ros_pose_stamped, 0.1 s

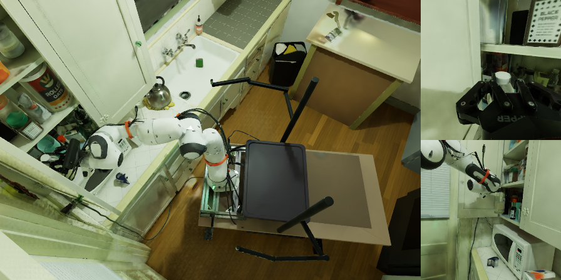R 773 184 594, 100 8 -1, 9 -100 2, 39. Camera -25 549 1644, 5 -46 -89, -99 -11 0
pose: {position: {x: 0.7728, y: 0.1838, z: 0.5936}, orientation: {x: -0.709, y: -0.038, z: -0.703, w: 0.022}}
gripper: {position: 0.0391}

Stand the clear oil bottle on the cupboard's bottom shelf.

pose: {position: {x: 0.7826, y: 0.1818, z: 0.5921}, orientation: {x: -0.709, y: -0.038, z: -0.704, w: 0.023}}
gripper: {position: 0.0000}
